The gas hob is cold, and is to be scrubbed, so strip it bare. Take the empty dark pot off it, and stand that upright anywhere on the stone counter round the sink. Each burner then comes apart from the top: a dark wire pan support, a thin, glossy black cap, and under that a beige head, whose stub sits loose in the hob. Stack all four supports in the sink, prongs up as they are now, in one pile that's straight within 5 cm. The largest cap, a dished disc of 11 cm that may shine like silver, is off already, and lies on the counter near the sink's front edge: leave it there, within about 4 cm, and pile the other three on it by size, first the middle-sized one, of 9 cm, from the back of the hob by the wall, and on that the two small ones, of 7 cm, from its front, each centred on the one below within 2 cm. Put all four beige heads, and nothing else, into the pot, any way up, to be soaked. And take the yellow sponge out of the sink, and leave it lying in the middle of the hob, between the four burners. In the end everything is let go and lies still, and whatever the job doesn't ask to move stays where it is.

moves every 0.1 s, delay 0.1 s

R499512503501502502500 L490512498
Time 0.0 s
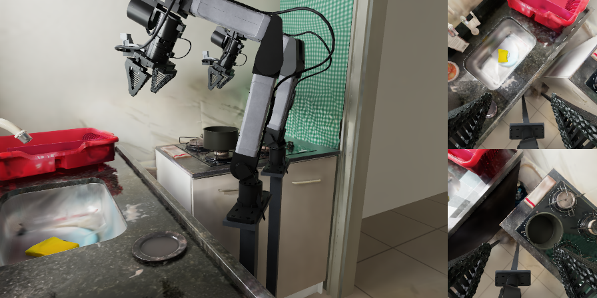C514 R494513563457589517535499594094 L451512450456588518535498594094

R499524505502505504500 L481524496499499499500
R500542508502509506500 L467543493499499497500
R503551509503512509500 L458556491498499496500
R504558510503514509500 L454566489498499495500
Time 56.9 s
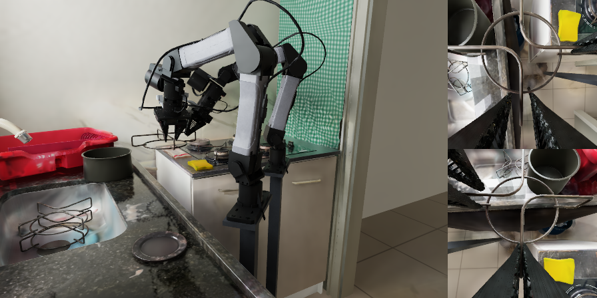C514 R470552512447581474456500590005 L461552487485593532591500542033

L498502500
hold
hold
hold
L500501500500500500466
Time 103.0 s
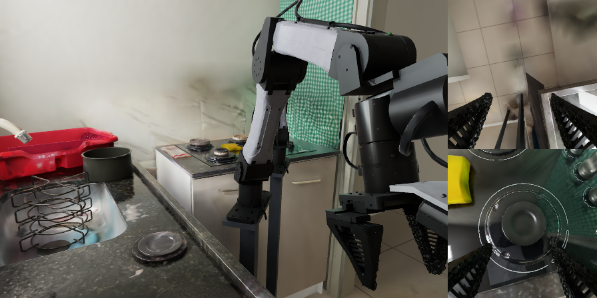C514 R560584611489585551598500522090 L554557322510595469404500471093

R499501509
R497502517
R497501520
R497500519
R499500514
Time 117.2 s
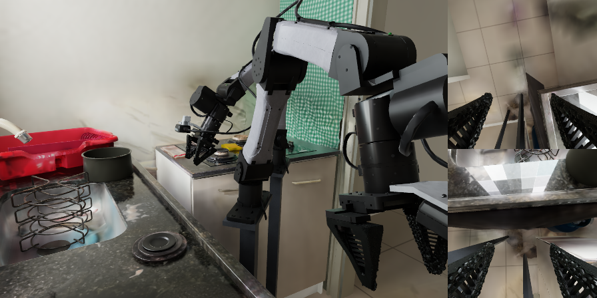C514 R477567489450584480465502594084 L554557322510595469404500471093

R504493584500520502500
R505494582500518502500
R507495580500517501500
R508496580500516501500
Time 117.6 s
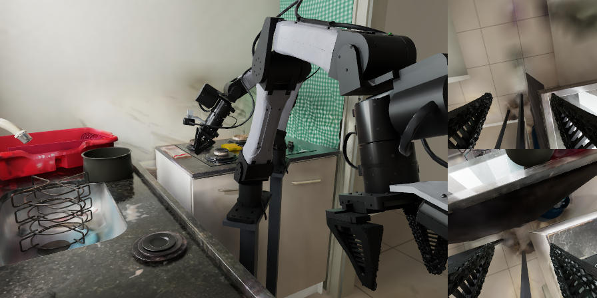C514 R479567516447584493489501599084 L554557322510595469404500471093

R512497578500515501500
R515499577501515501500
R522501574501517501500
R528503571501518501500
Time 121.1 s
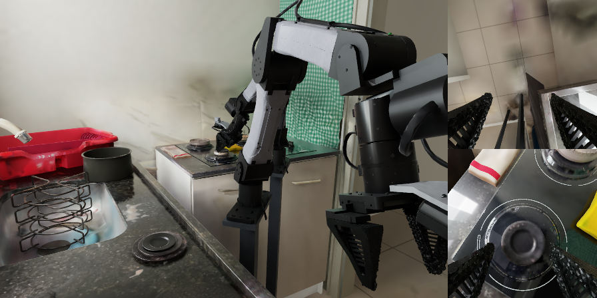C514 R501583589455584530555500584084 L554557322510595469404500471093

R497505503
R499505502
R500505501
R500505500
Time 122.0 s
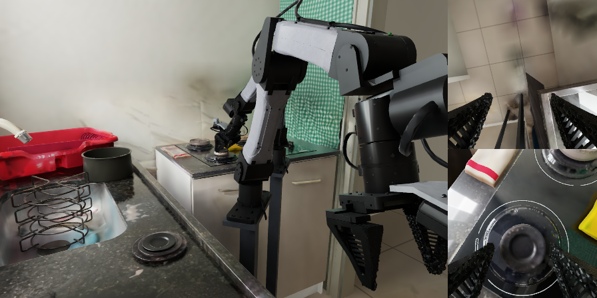C514 R501584590456585529555500583084 L554557322510595469404500471093

hold
hold
hold
hold
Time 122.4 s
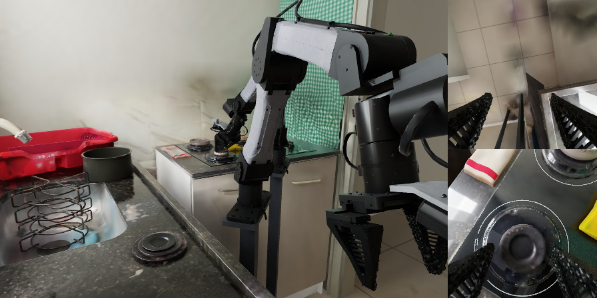C514 R501584590456585529555500583084 L554557322510595469404500471093

R500500500500500500472
R500500500500500500472
R500500500500500500487
R500500500500500500488
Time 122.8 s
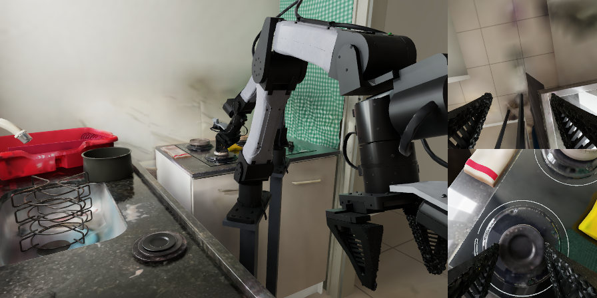C514 R501584590456585529555500583068 L554557322510595469404500471093

R500500500500500500488
R500500500500500500488
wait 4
R494482508504500503490
R488465517509500507490
R486449511509494506490
R489440499507488504490
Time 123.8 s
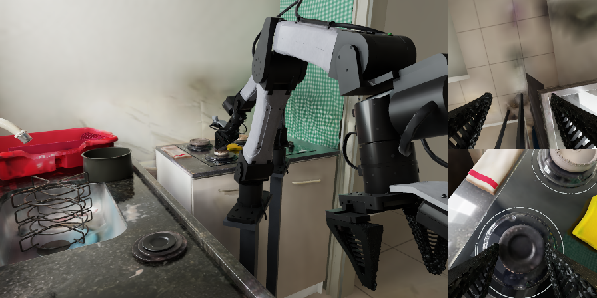C514 R499580592454583532555499583068 L554557322510595469404500471093

R482452467503480502490
R473467439500475502490
R469483418497473501490
R471491414497475500490
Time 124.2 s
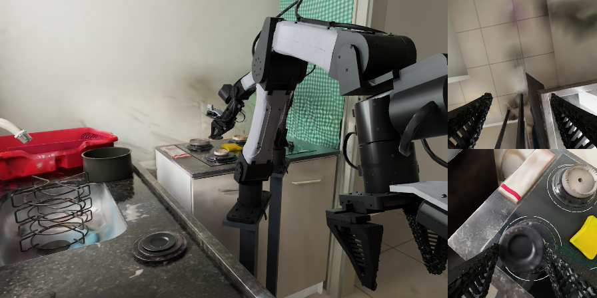C514 R491566577448583521534498594068 L554557322510595469404500471093

R478497413497477500490
R485503414496480498490
R490505417497482498490
R492505419498482498490
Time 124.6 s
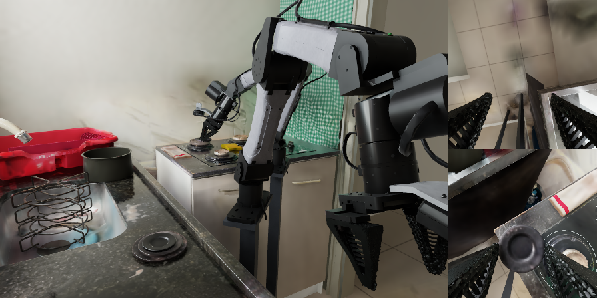C514 R480564547444583502504500600068 L554557322510595469404500471093

R496505421498483498490
R497504423499483498490
R497504424499483499490
R495503424500483499490
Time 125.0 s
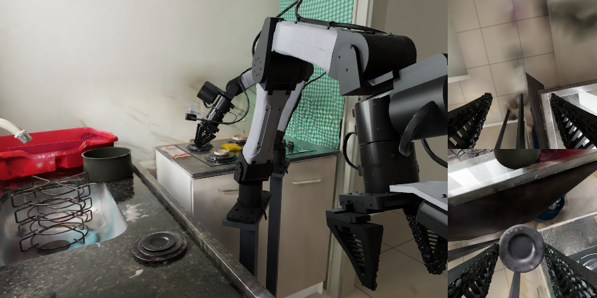C514 R478565518447584486476502597068 L554557322510595469404500471093

R493500424500483500490
R491496424500483502490
R491496423500483502490
R492497423500483501490
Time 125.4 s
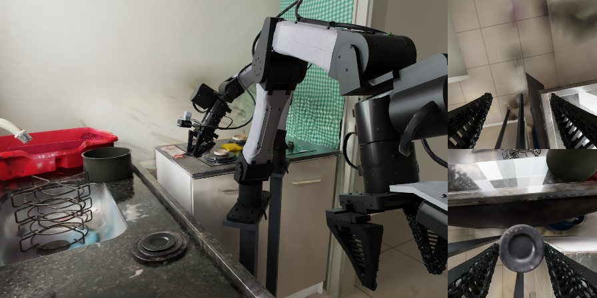C514 R476566494452584475456502590068 L554557322510595469404500471093

R492497422499482501490
R492497422499482502490
R493497421499481502490
R494497419499479502490
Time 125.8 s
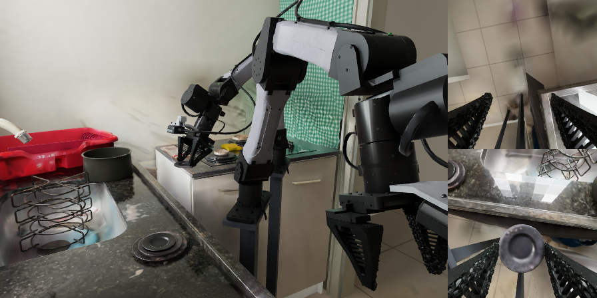C514 R473566463459584463435501576068 L554557322510595469404500471093

R494497419499478502490
R495498418500476501490
R498499419500475500490
R499500419500475501490
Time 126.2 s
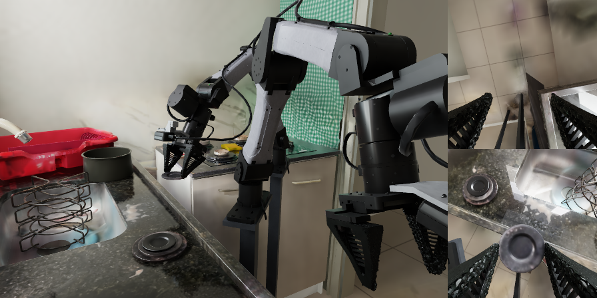C514 R470566438466583456422501562068 L554557322510595469404500471093

R501499432499478501490
R502499445499481501490
R503499469500487500490
R503499486500492500490
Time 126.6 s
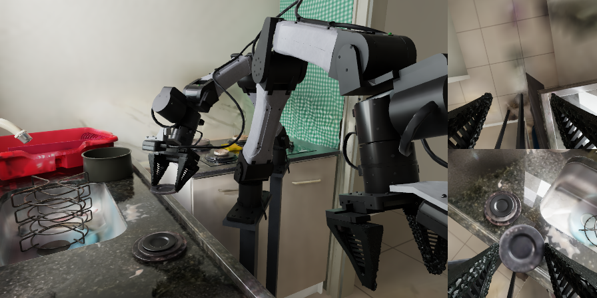C514 R468566414475582449410500544068 L554557322510595469404500471093

R504500496500495499490
R504501498500496499490
R504502499500497499490
R504502499501497499490
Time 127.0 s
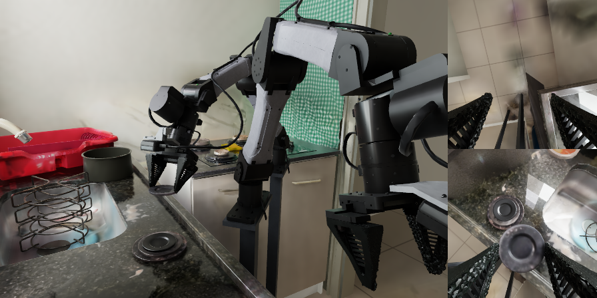C514 R468566414476582448409500542068 L554557322510595469404500471093

R503502500
R502502499
hold
hold
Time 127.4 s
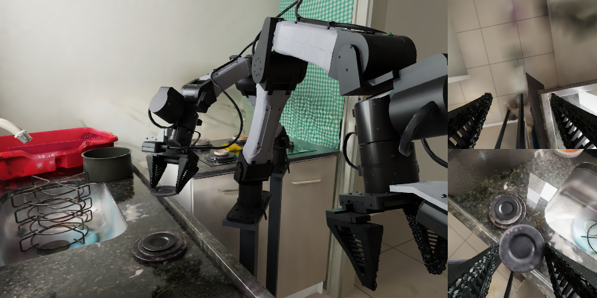C514 R469566414478583448408500540068 L554557322510595469404500471093

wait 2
R500503486499500500490
R500505472498500501490
R501509458498500501490
R502512452498501501490
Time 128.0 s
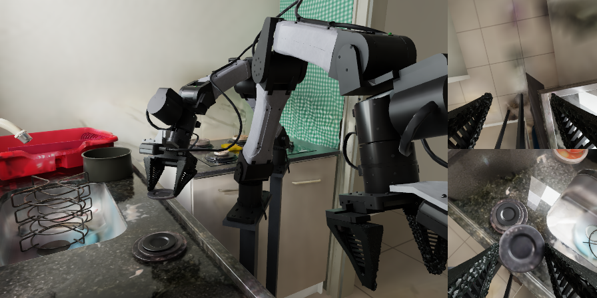C514 R469567405478581446407500537068 L554557322510595469404500471093

R499512452497503502490
R497512454497504502490
R498516473501505500490
R500521489504505498490
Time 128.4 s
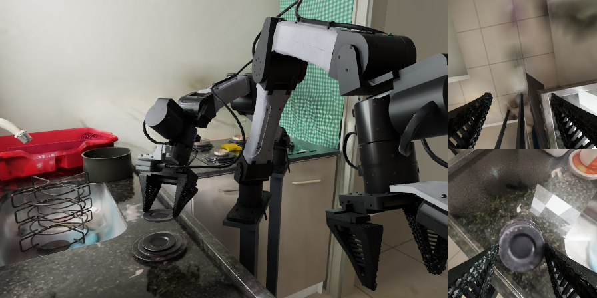C514 R471573388479579443406500535068 L554557322510595469404500471093

R499522501505505497490
R497520504503505498490
R497518504502505499490
R498519505502504500490
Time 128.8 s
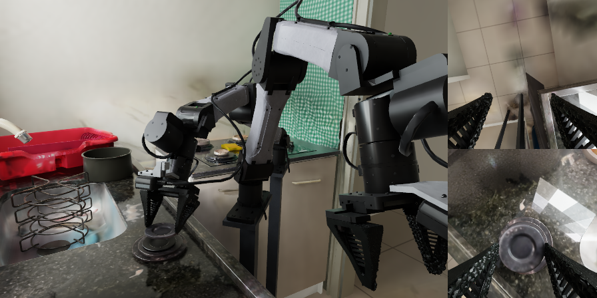C514 R472578388480582446407502536068 L554557322510595469404500471093

R497516504502504500490
R496510502501504501490
R496505501500503501490
R497505501500503501490
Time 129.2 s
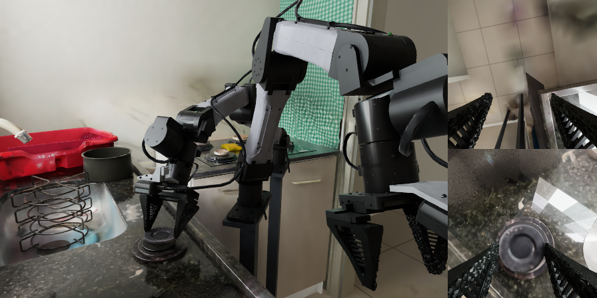C514 R471580388479581445407501537068 L554557322510595469404500471093

R498507503501503500490
R498508504501503500490
R499508504502503500490
R499508505502503500490
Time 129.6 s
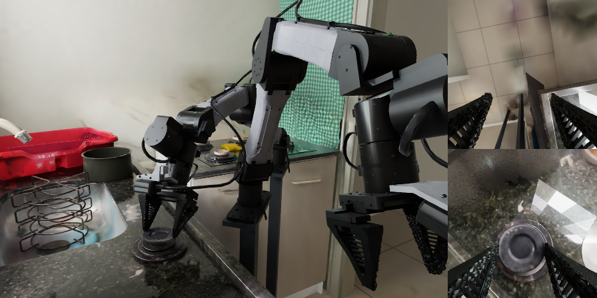C514 R471580387479581445407501537068 L554557322510595469404500471093

R499504503501503500490
R499502502
R499498501
hold
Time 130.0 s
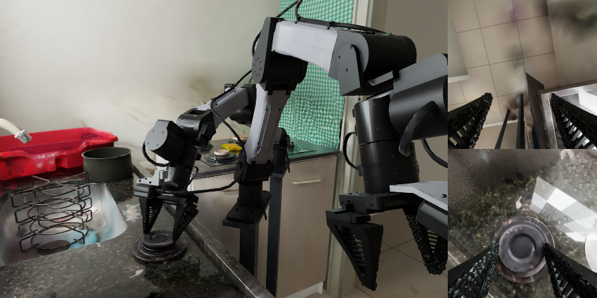C514 R471582388478581446408501539068 L554557322510595469404500471093

hold
R500499501
R500499502
R500498501
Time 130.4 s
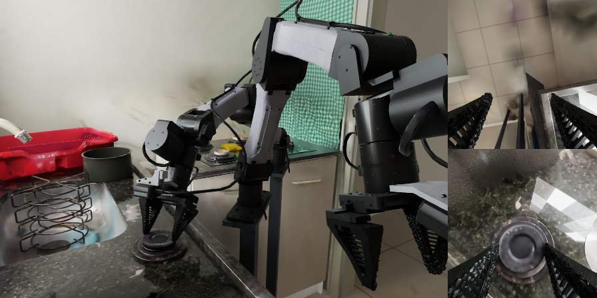C514 R471582388478581446408501539068 L554557322510595469404500471093

R500499501
hold
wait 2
R500498501501500500517
R500498501501500500517
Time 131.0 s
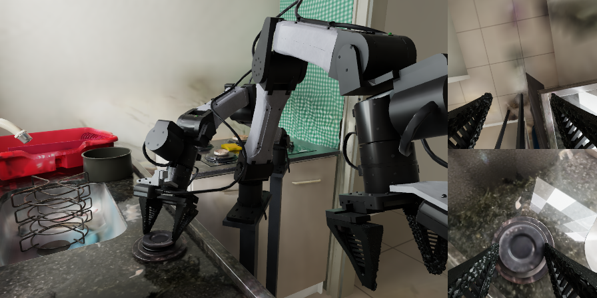C514 R471583389478582447408501539072 L554557322510595469404500471093

R499497499499500500512
R498494496
R498495496
R499495496
R494479491495500503500
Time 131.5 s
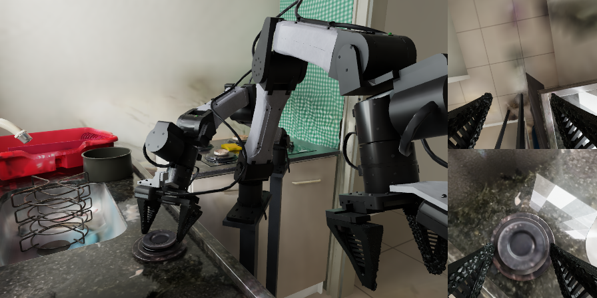C514 R471583389478583448408500540084 L554557322510595469404500471093

R490464485491500506500
R491454494493500504500
R496456509498500501500
R497461539501506499495
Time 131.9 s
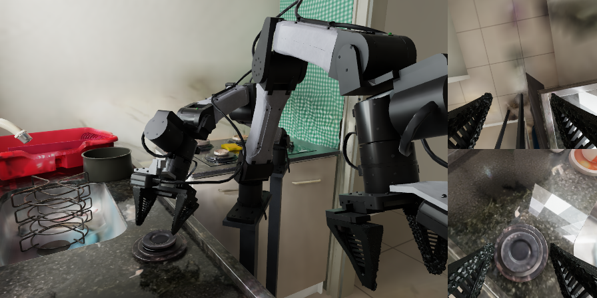C514 R470577387476580445408500540084 L554557322510595469404500471093

R496458559499511500495
R493466580499517499494
R488480589500522498500
R489497592502524497494
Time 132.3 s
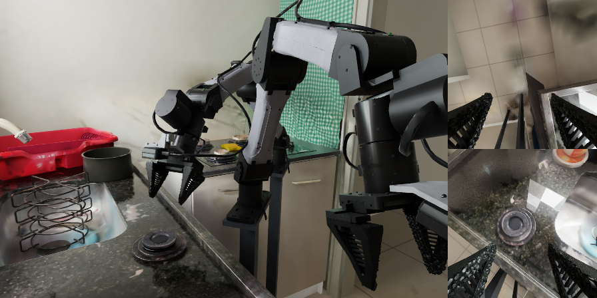C514 R471566405472580447412501548078 L554557322510595469404500471093

R492507591503525496500
R494507590502525497495
R493502589501525498500
R492499589500525498495
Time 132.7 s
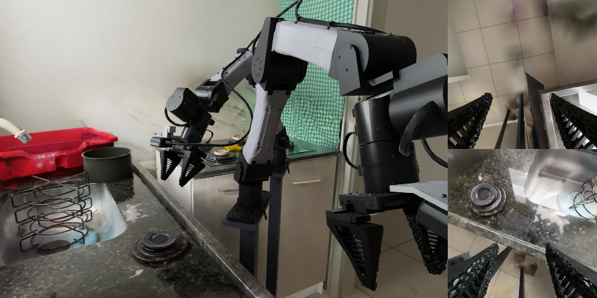C514 R470567434463583458426502568071 L554557322510595469404500471093

R492499588500524499500
R492501587500524499495
R494502587500524499500
R495503586500523499494
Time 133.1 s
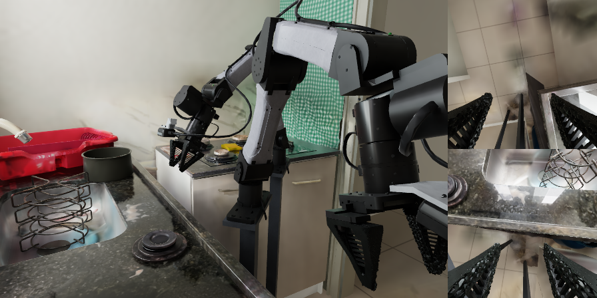C514 R468567462455583468446503584065 L554557322510595469404500471093

R496504586500523499500
R497504586501522498495
R498505586501522498500
R500505585501521498495
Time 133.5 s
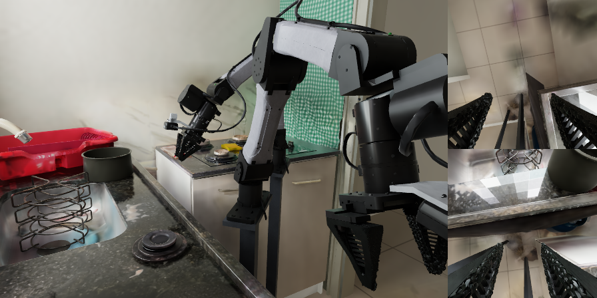C514 R466566491448583481470504595058 L554557322510595469404500471093

R503508584501520497500
R504508583501519496495
R505509581500518496500
R505509579500517496494
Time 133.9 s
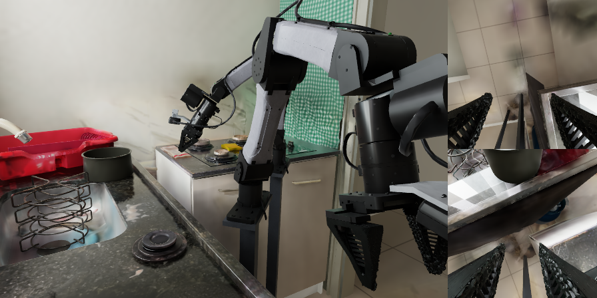C514 R464567524445584498501503600051 L554557322510595469404500471093

R506509578500517496500
R505509578500516495495
R502510578499516495500
R498508578499516496495
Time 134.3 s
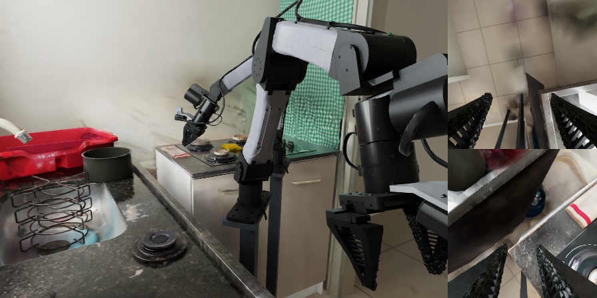C514 R465568548448585510522503597045 L554557322510595469404500471093

R498507579499517497500
R499507579499517497495
R499508579499517497500
R499508580498518497494
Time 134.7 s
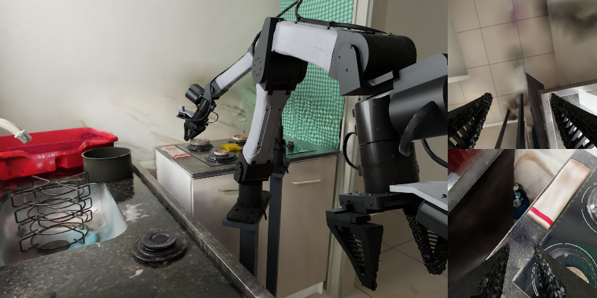C514 R464569575453585521544502590038 L554557322510595469404500471093

R500509580498518496500
R501509582499519497495
R501510583499520497500
R503511583499522497495
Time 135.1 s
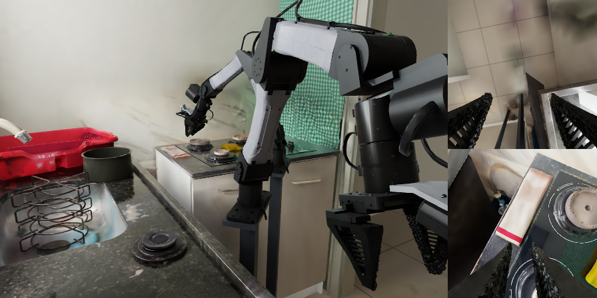C514 R462569602459586530561502579032 L554557322510595469404500471093

R504511583499523496500
R505511570499520497500
R505511558499517497500
R506511534499511498500
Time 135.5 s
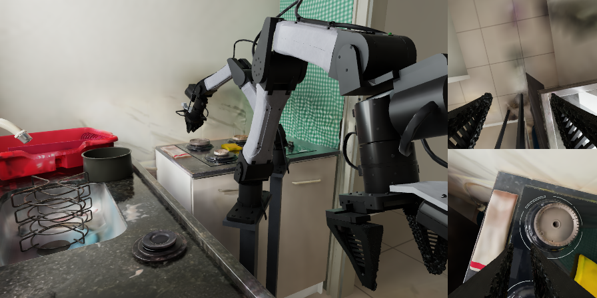C514 R461570627468587537576501565028 L554557322510595469404500471093

R506511519499506498500
R507512508498504498500
R506512507498503498500
R507513506498503497500
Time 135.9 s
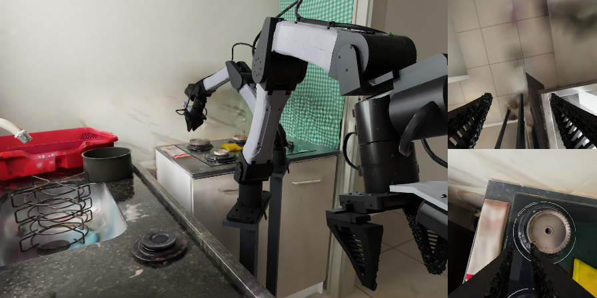C514 R461569632469586540580501560028 L554557322510595469404500471093

R507513506498502497500
R507512505498502497500
R505507503
R502501502
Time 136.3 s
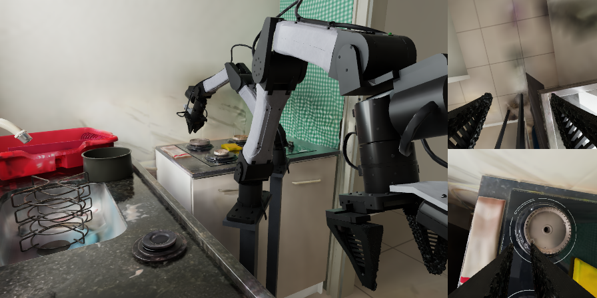C514 R462573633472588538581500559028 L554557322510595469404500471093

hold
hold
hold
hold
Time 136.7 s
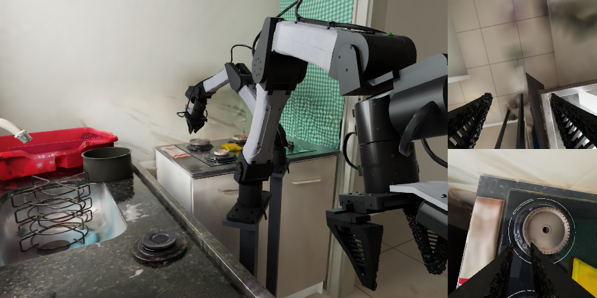C514 R463572633473588539581499559028 L554557322510595469404500471093

hold
R496511507
R493522515
R493530515
R495531513
R496523508
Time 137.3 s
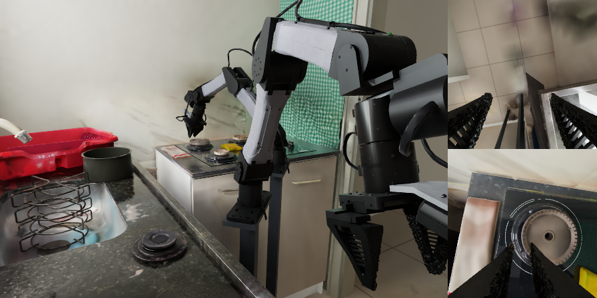C514 R461580637474589538582499558028 L554557322510595469404500471093

R495516506
R496509503
R498506500
R500506499
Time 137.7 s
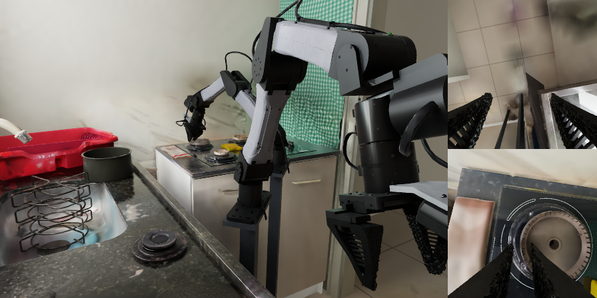C514 R460584639473588539582499558028 L554557322510595469404500471093

R500505499
R500506499
R500506498
R500506498
R501507497
